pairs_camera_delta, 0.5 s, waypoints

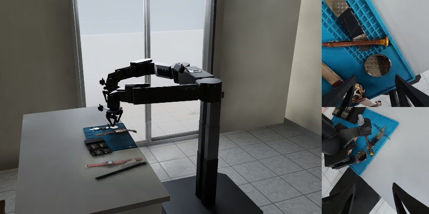R -323 -45 2081, -8 93 -36, -80 16 58, 62. L -280 98 1982, 0 94 35, 27 -34 90, 62. Base. Camera 805, 0 -94 -34

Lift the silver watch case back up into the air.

R: position x=+0 y=+0 z=+0 grip=+1 | L: position x=-5 y=+9 z=+12 rotation rx=+0.1 ry=+0.5 rz=-0.2 grip=+1
